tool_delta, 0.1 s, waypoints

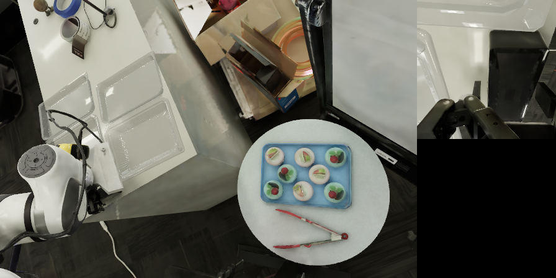R -632 694 8, -38 91 -17, 40 0 -91, 65. Camera 717, -37 91 19, 93 38 0

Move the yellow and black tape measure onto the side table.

R500499496500500499501
